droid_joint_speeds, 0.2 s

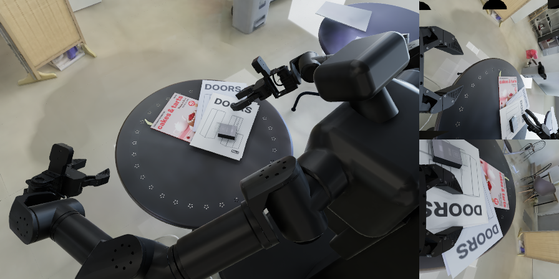R joints -34 -59 60 -103 -77 23 -8, 509 -160 26, 55 49 -68, 48 -85 -21, 80. L joints -46 65 -44 -55 29 -3 -69, 539 444 139, 41 -58 -71, -88 -46 -13, 76. Camera -59 484 981, 43 -38 -82, -66 -75 0

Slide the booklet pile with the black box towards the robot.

[0.01, 0.00, 0.00, 0.00, 0.00, 0.00, -0.01, 0.26, 0.00, 0.00, 0.00, 0.00, 0.00, 0.00, 0.00, 0.30]
